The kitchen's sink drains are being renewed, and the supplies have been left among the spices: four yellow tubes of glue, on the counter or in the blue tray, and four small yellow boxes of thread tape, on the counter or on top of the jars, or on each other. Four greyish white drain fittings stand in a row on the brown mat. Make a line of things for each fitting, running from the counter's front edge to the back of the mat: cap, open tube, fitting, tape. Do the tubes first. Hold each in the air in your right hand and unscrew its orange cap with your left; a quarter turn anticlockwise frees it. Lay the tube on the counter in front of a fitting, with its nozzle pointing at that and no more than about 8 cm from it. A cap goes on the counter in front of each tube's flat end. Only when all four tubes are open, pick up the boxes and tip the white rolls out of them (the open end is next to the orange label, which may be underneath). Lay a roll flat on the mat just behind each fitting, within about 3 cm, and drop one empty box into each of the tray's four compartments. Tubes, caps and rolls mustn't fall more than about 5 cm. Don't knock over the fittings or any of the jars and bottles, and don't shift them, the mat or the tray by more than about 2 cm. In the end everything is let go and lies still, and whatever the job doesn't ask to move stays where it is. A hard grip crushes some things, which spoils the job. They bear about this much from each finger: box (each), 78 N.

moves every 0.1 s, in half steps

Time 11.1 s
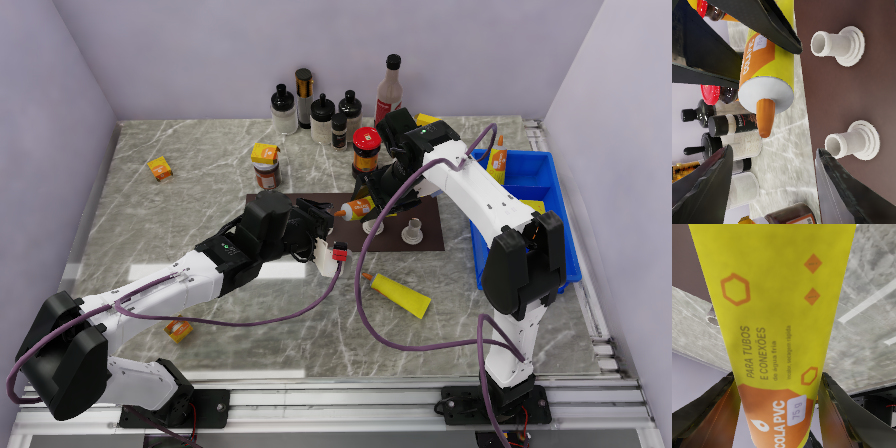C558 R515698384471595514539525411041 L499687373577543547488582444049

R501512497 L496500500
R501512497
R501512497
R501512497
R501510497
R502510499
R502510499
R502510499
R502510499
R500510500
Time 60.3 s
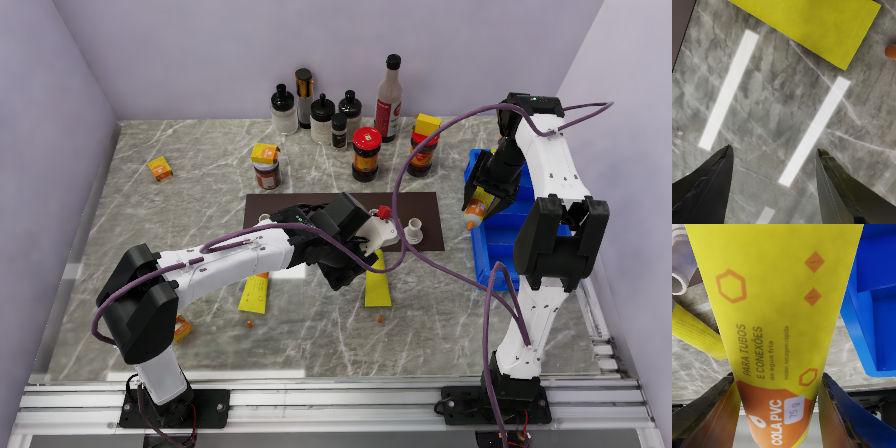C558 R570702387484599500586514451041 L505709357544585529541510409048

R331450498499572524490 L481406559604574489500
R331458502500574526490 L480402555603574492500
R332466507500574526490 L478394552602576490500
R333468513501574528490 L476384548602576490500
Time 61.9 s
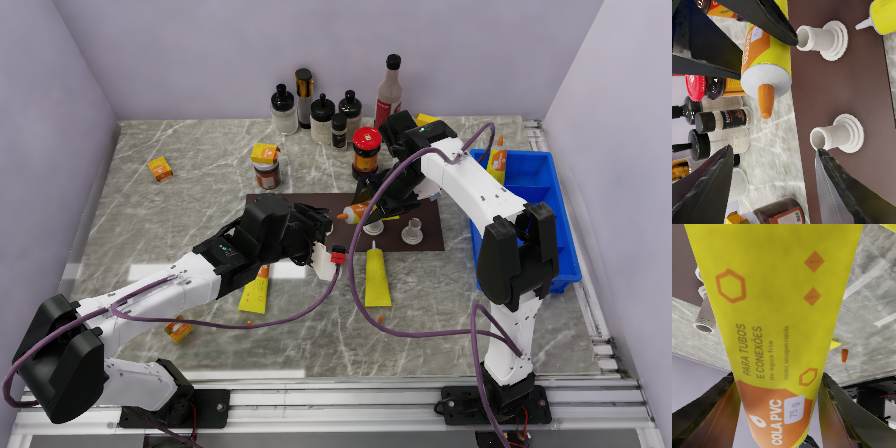C558 R515702384468594506540520411041 L498689371576546546487580442048

R501470497508502505490 L509480511508502495500
R500478500507500503490 L507484507507502496500
R499492503 L504486507
L502490503
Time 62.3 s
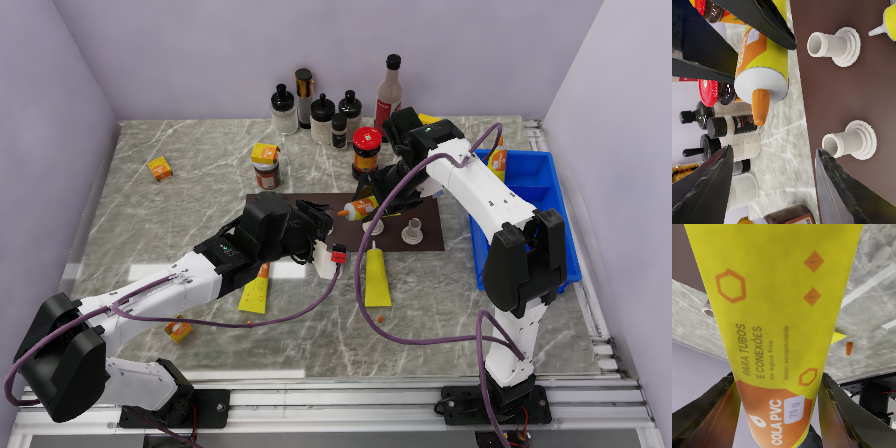C558 R515698384466594510540524411041 L499687372578543546488582444048

R499504503 L501494502
R499504503
R499504503
R499504503
R499504503
R499504503
R499504503
R499504503
R499504503
R499504503
R499504503
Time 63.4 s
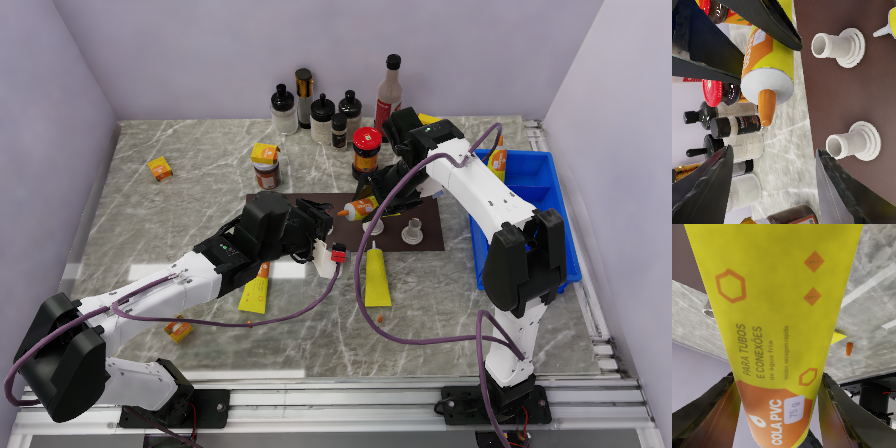C558 R515699384466594510540524411041 L499687372578542546488582445048

hold
hold
hold
hold
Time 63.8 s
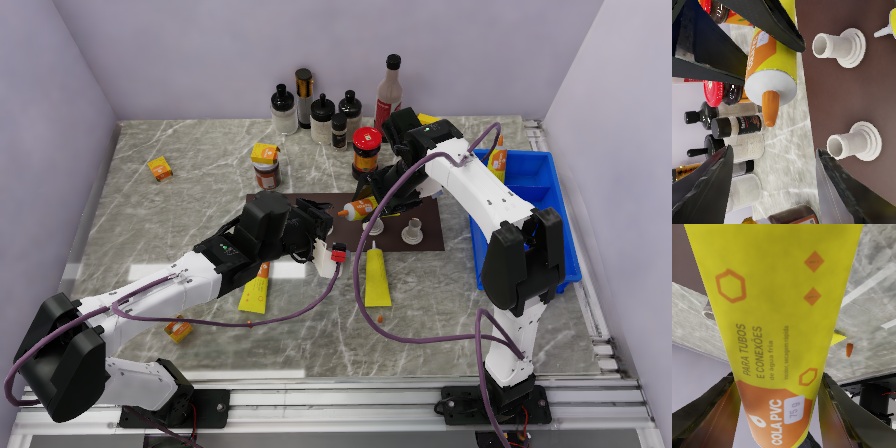C558 R515699384466594510540523411041 L499686372578542546488582445048

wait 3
L510500508501500497500
L521498515504500495500
L529502520
L532504520504500495500
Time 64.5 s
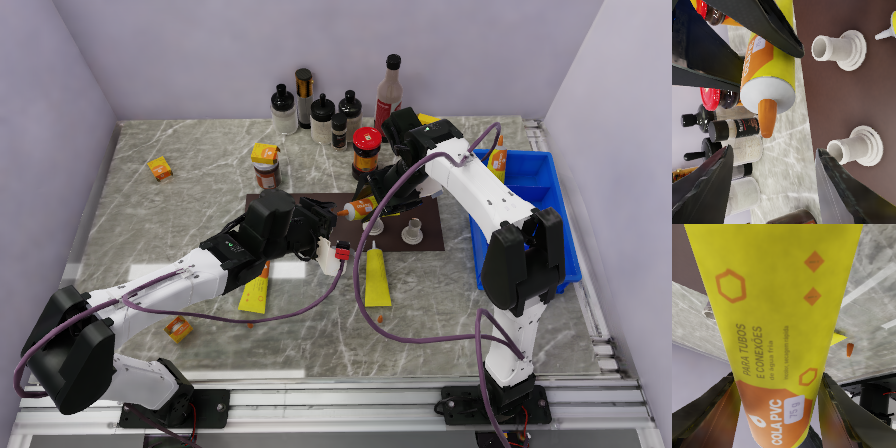C558 R515699384466594510540523411041 L501688374578543546488582444048

L532504520
L536506520502500496500
L527500513
L518494510
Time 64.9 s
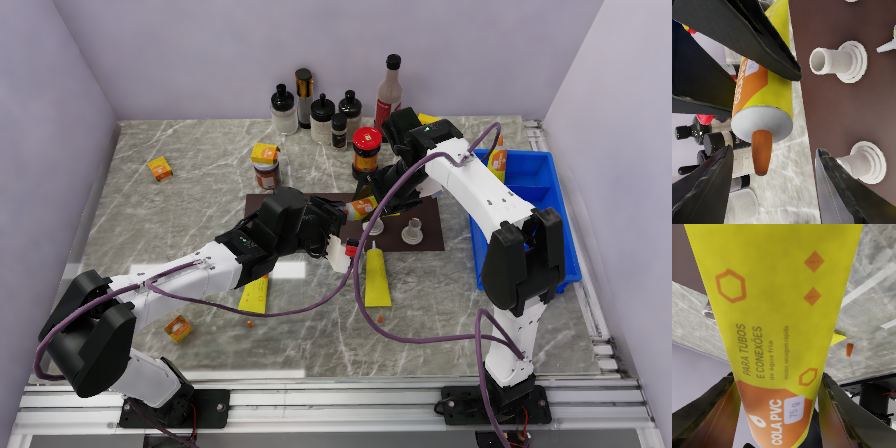C558 R515699384466594510540523411041 L505691377578544545486582444048

L508488505504496495500
L505486504504496495500
L504488502504498495500
L504490502504498495500
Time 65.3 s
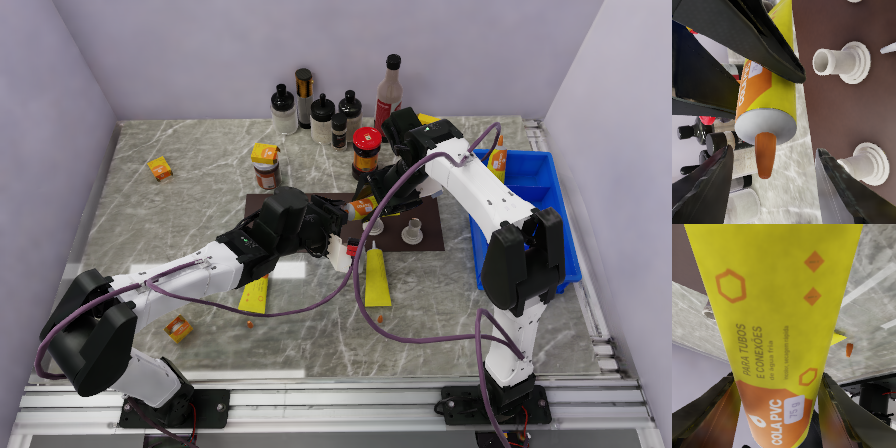C558 R515699384466594510540523411041 L506691377578543546487582445048

L504490502
L503494501
hold
hold
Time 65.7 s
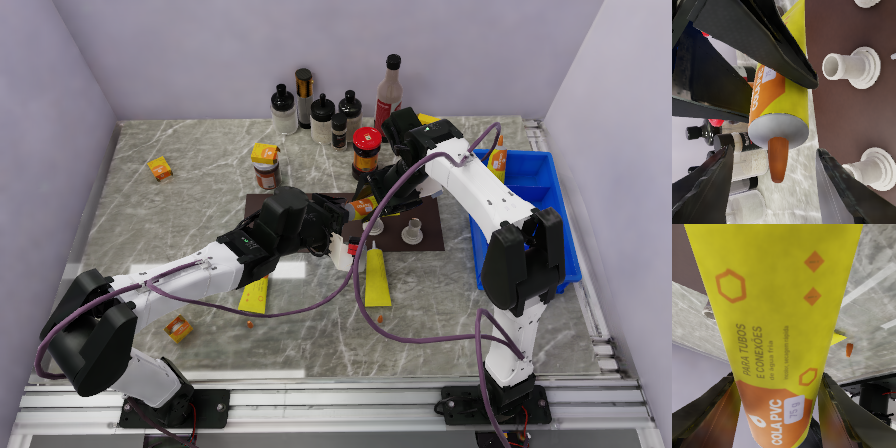C558 R515699384466594510540523411041 L506689377579541547489583446048

L497504499
L498506497
L498506497
L498506497
L498506497
L498506497
L498506497
L498506497
L498506497
L497506499
L497504499
hold
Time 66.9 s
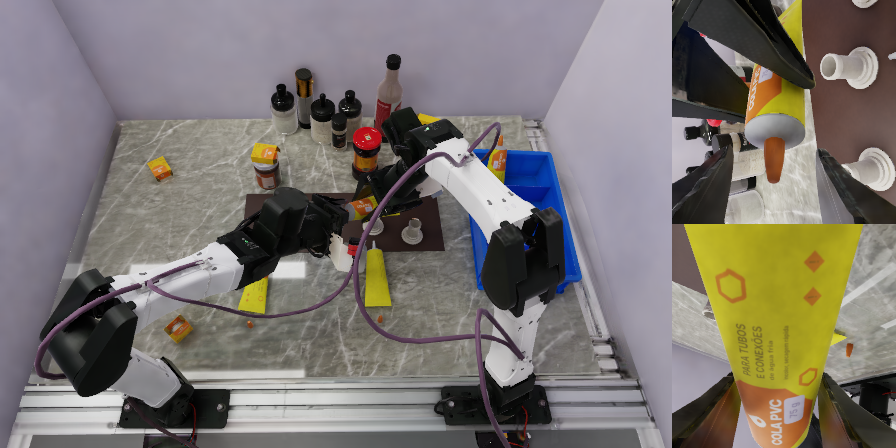C558 R515699384466594510540523411041 L506690377578541547489583446048

hold
hold
L498500501498500501460
L498500501500500500460
L498500501500500500464
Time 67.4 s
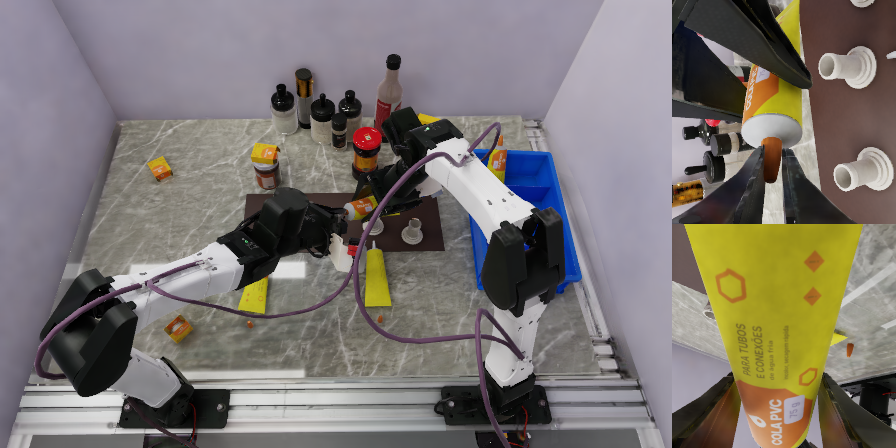C558 R515699384466594510540524411041 L506690377578541546489583445012

L500498500500500500489
L500498500500500500490
L500498500500500500490
L499502498469486484490
L498506494440472469490
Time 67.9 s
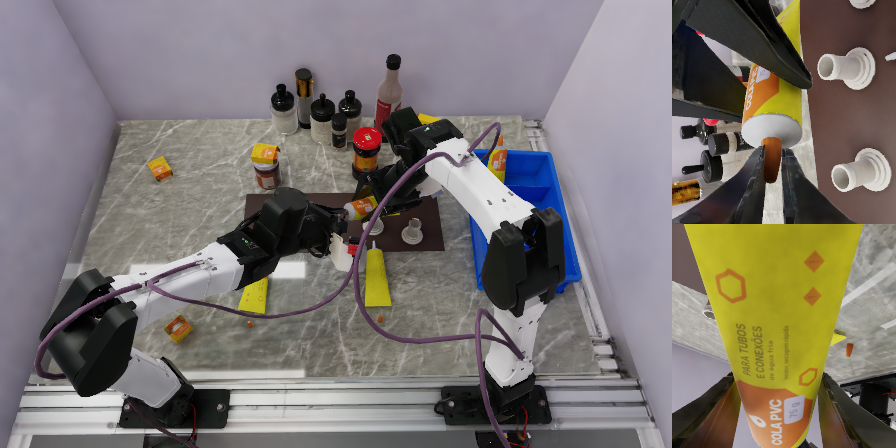C558 R515699384466594509540523411041 L506690377579541547492581442011

L500504493415462455490
L500504493399456445490
L501502497392452441490
R500498504 L503500498389452440490
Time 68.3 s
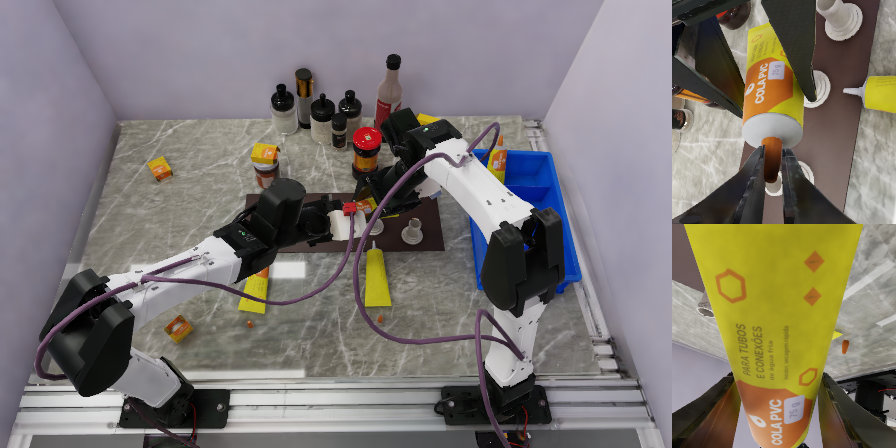C558 R514699383466594508541523412041 L505689376578540547525550417012

R500500504 L506500498388452438490
R503500505 L507498500387454437490
R502500503 L507496500388454436490
R502500503 L507494500388456436490
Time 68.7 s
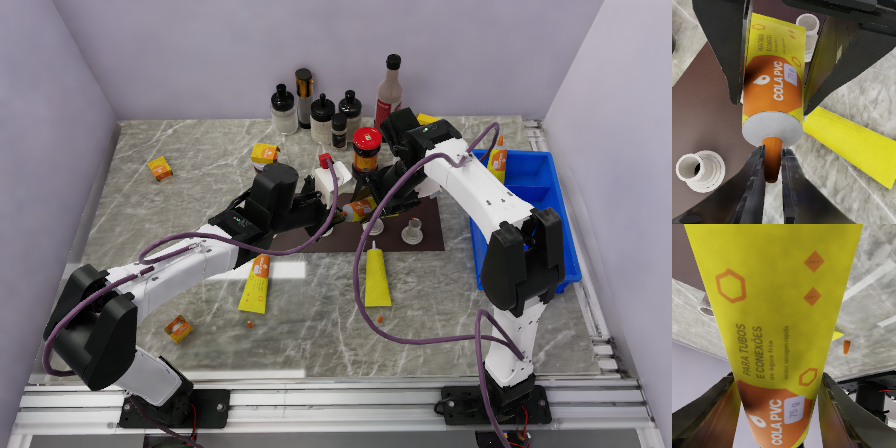C558 R514699383466593509541524412041 L504689378578540548554495416012

L508494502388456436490
L509494504390456435490
L508496505417468451490
L506498506446480468490
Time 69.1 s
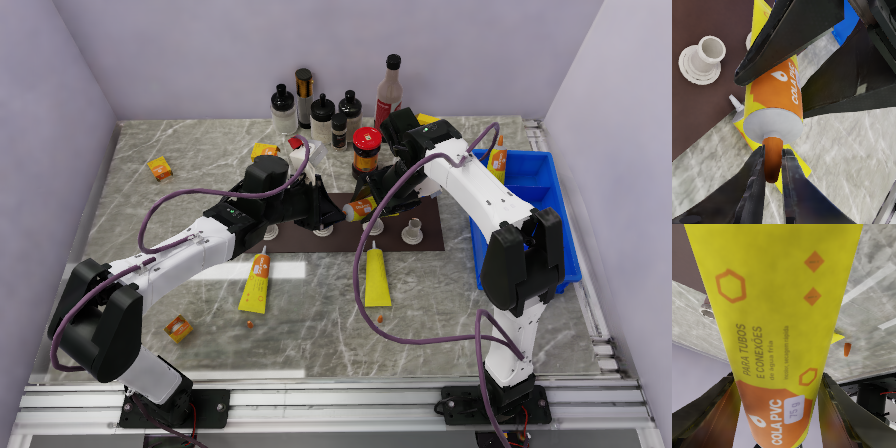C558 R514699383466594509541524412041 L503690378578541548563447443012

L501496502470492483490
L493494497483498492490
L487492491490502495490
L483490487493504497490
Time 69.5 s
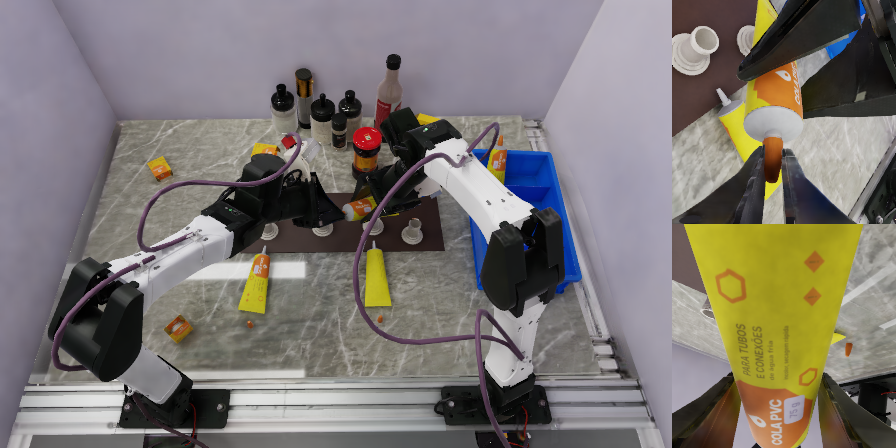C558 R514699384466594510540524412041 L503690378578541547562439450012

L470486479494504499490
L460482471496504500490
L461480472
L470482479500504500490
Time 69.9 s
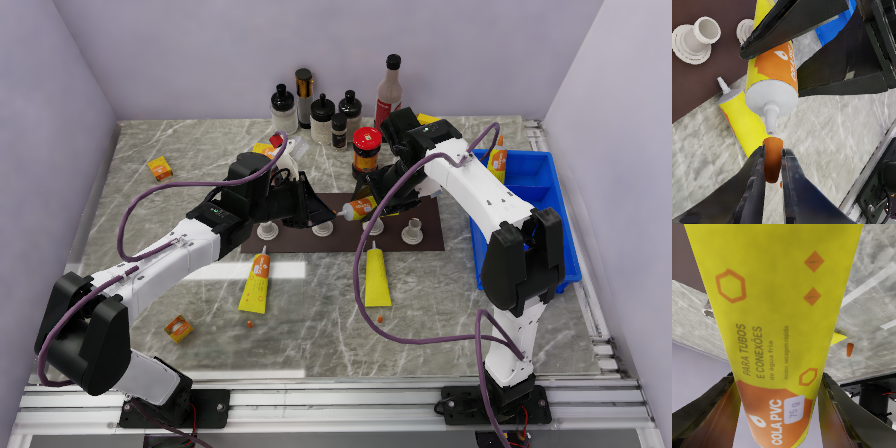C558 R514699384466594510540524412041 L498686376578540547561438451012

L483494487
L489506490
L493512493
L493512493
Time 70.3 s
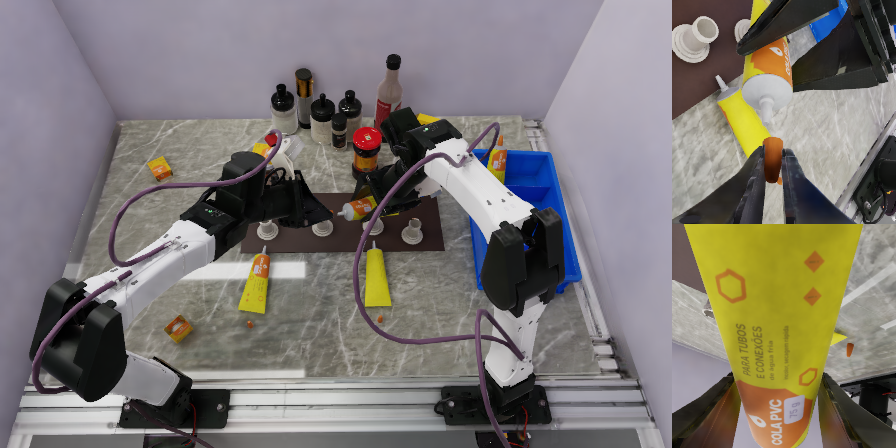C558 R514699384466594510540524412041 L497684375579540547561438451012

L494510494
L494508494
L495506496
L498504497
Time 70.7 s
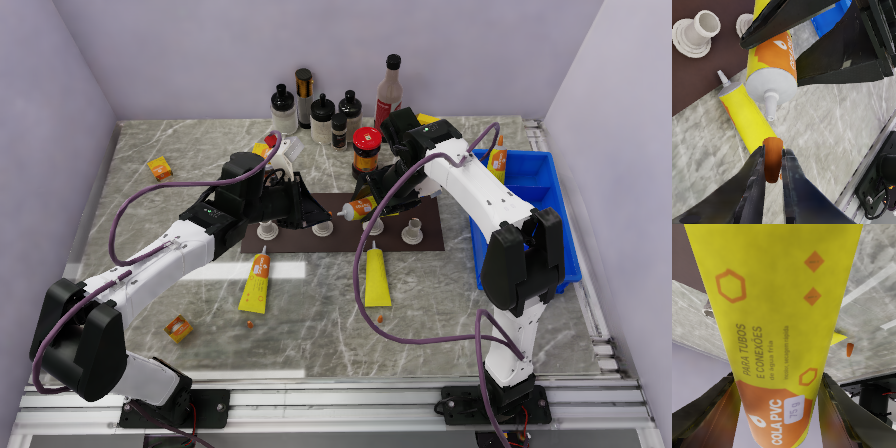C558 R514699384466594510540524412041 L496685375579541546561438451012

hold
hold
hold
hold
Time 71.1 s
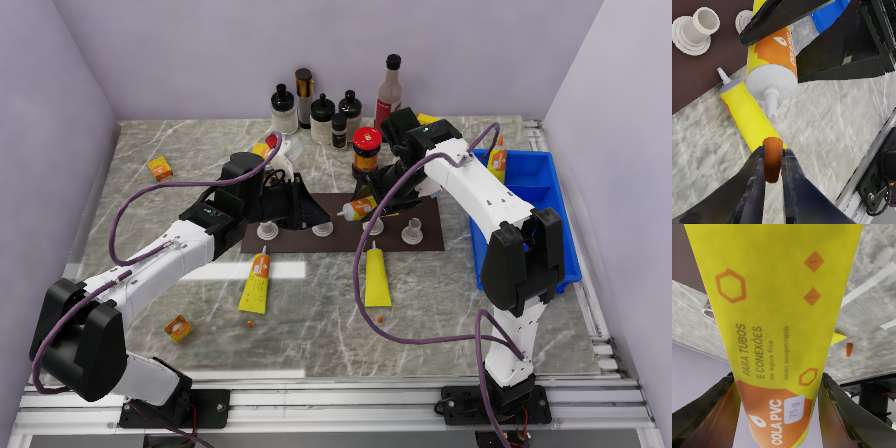C558 R515699384466594510540524412041 L496686374579541545561438450012

hold
R499506491506472494490 L462532500491488513490
R498512482512442490490 L426566499485478526490
R493518478519416486490 L377592497476466541490
R486524481522400482490 L349602496471458551490
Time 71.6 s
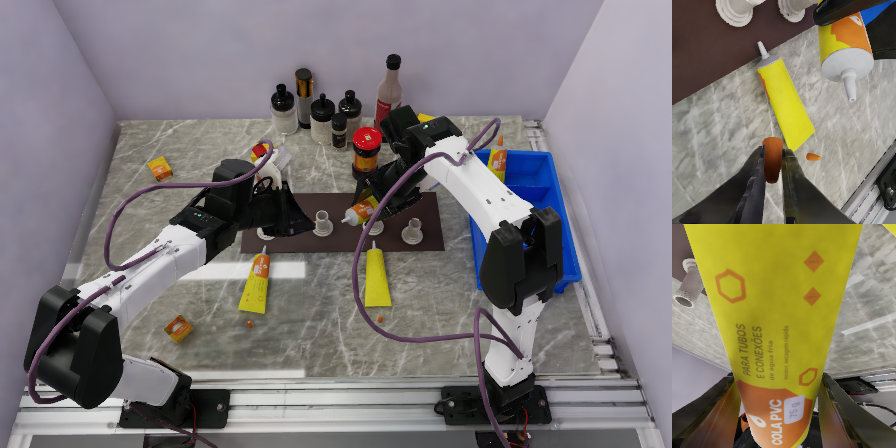C558 R515698382467594508559527424041 L486694374570552549571442460012

R481534481523390481490 L327592491466452559490
R478538481522386479490 L315584484463450566490
R483536480520384480490 L306562473460448568490
R485534484522384482490 L301538469458448569490
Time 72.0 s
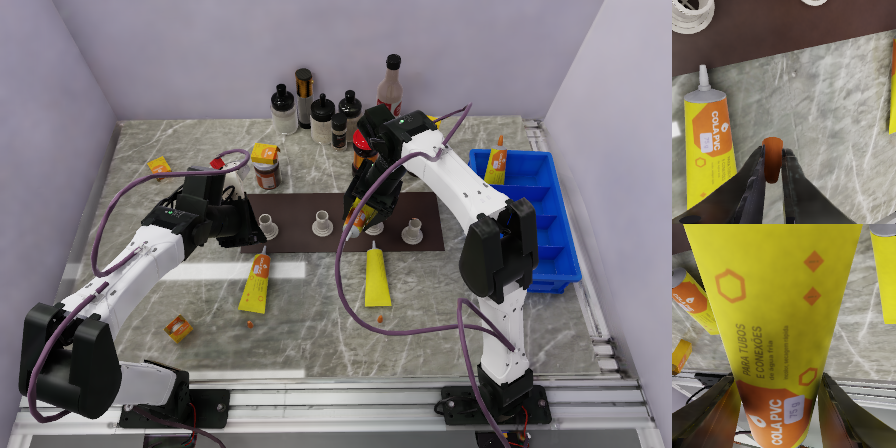C558 R511702379471596502590528466041 L459705372540577550591460490012

R486534485520384483490 L348502487473460550490
R487534482520384483490 L398474507490472532490
R485534484518382484490 L446476513498484520490
R486534485516382485490 L470484512499490513490
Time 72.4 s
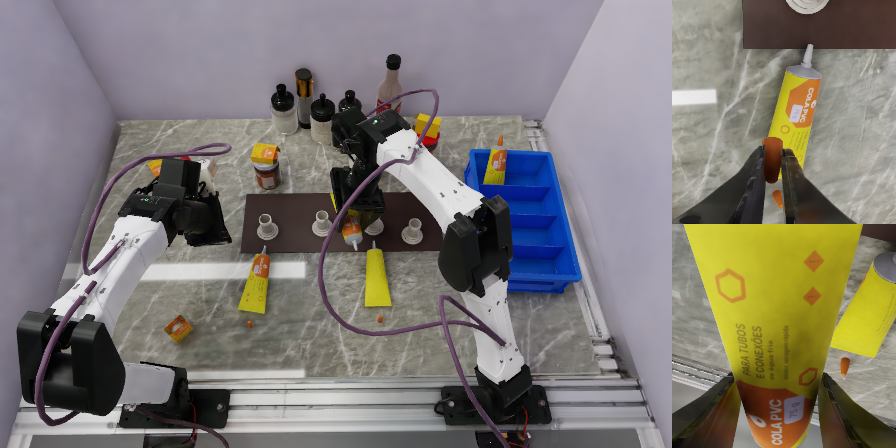C558 R507705377476597498595524520041 L444704371521585549596473505012

R485534488516382488490 L479486511499492510490
R485536488513382487490 L482486513502494506490
R484534489514382489490 L486488516502494506490
R482534490512382490490 L490490514502496506490
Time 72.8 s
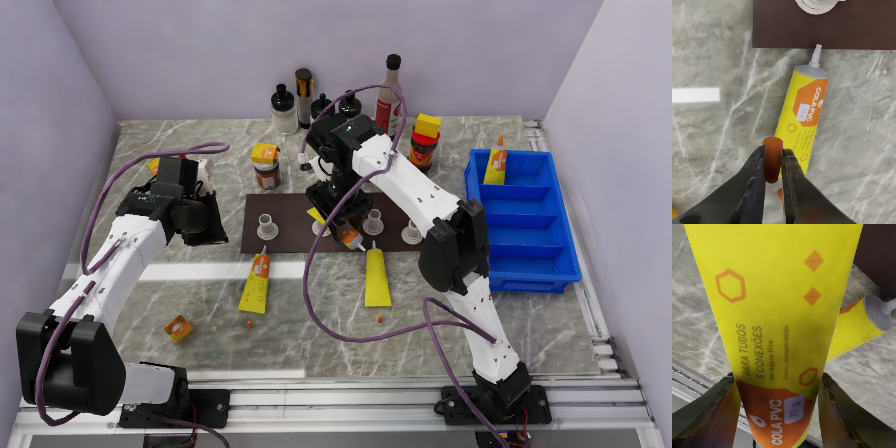C558 R505707376481598494576518562041 L443703371520585549596474506012

R481534488511382491490 L491490513502496506490
R480534491511382491490 L491490513502496506490
R479534492509380492490 L491490513502496506490
R476534492509380492490 L494490513500496504490
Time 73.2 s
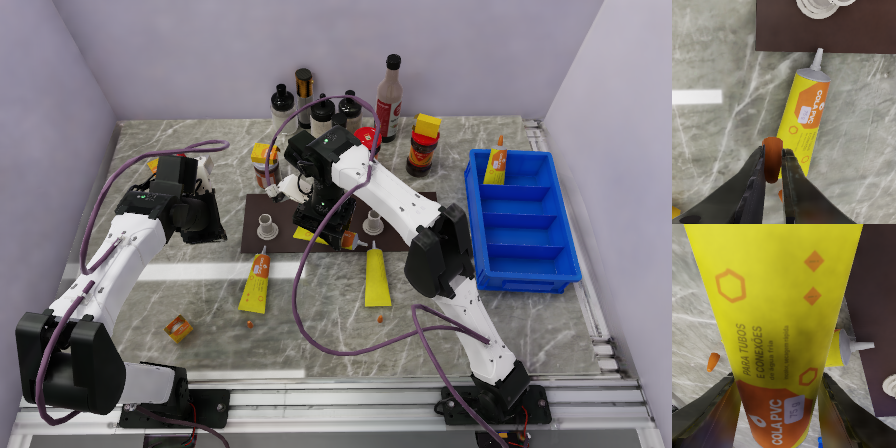C558 R501711373489599492527511596041 L443702372518585550597475507012

R474534493507380493490 L495496508
R474534493506380494490
R472536494503380493490 L499504498
R473538491500380493490
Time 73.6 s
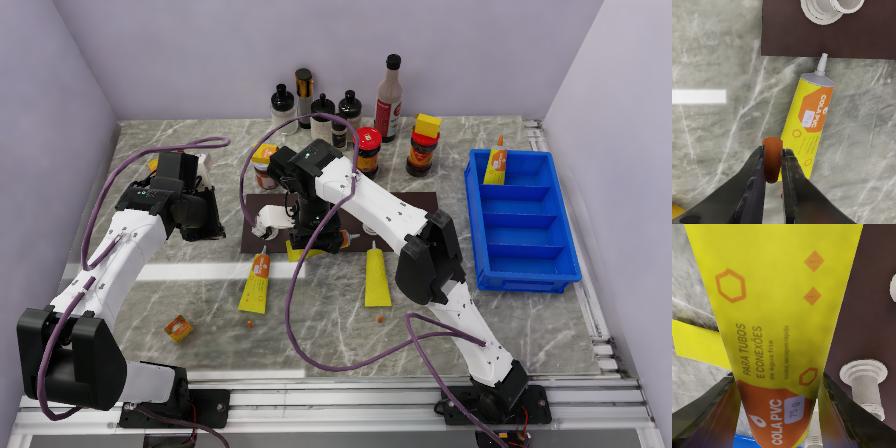C558 R497713372494599490473508596041 L442702373517585550597477508012

R474540488499378491490
R473540487497378492490
R475538483496378493490
R480544480494378490490
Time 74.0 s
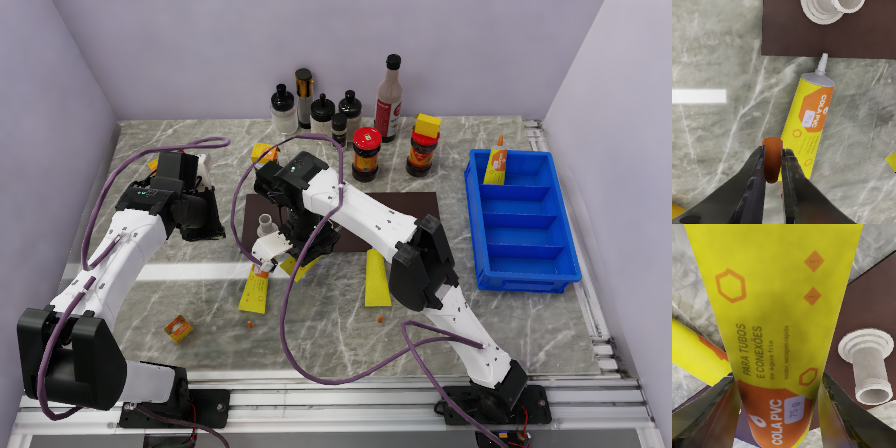C558 R492716371499600490426506567041 L442702373516585549597477508012

R482550478493386488490
R479548482494392490490
R480554487496418493490
R482566490497442495490
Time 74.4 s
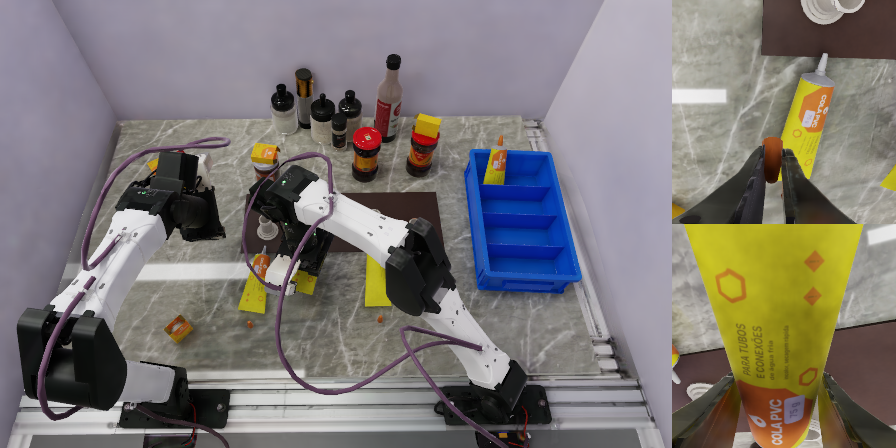C558 R489721368506599489405509528041 L442702373516585549597477508012

R487570491498464497490
R488566496499478498490
R495564492498486497490
R500560488498490494490
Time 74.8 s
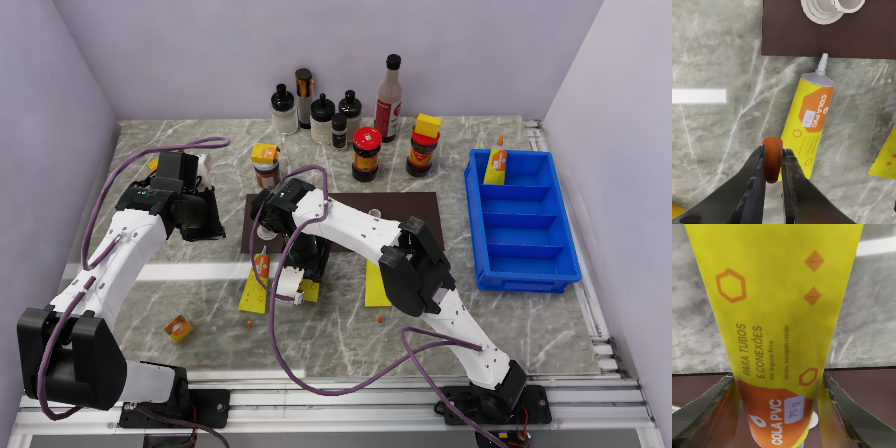C558 R489729368508599489402510519041 L442702373516585549597477508012

R503548489497492492490
R501534490498494494490
R497524492498494494490
R501524490498494494490
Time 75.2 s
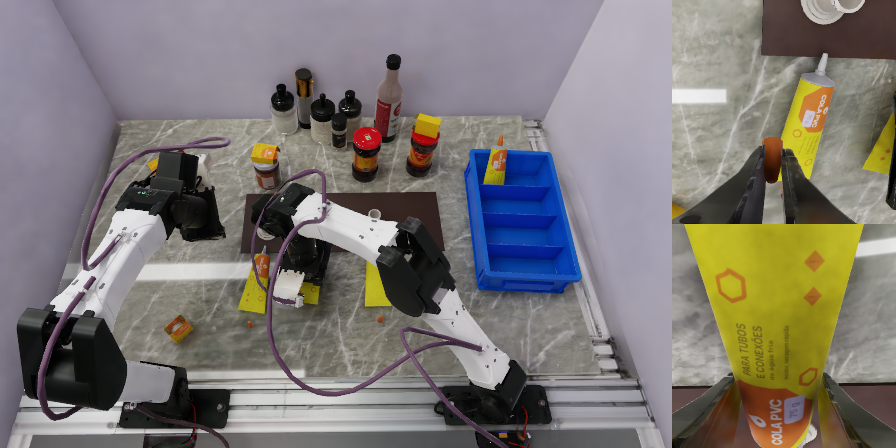C558 R489731368508599489402510519041 L442702373516585549597477508012

R503524489497494492490
R503524489496494493490
R504522491496496493490
R505520492497496495490
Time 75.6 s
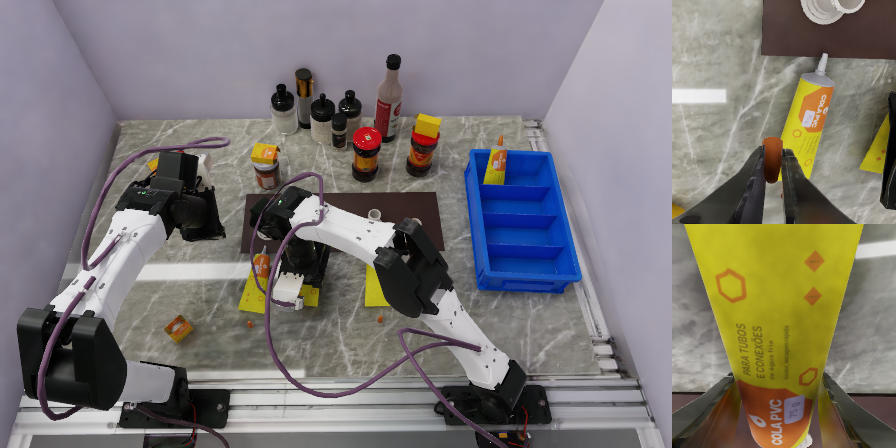C558 R489733367510599489402511517041 L442702373516585549597477508012

R506512494
R505504497
hold
R498494501
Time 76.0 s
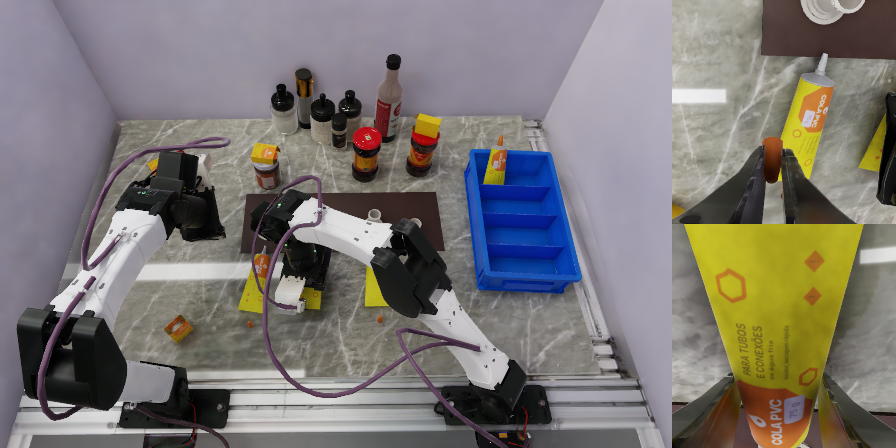C558 R489735366511599488402513516041 L442702373516585549597477508012

R498494501
R498494501
R498494501
R498494501
R498494501
R498496501
R498496501
R498496501
R498496501
R498496501
R498496501
R498496501
R498496501
R498496501500502500529
R500496500500502500529
R500496500500502500527
R498496501
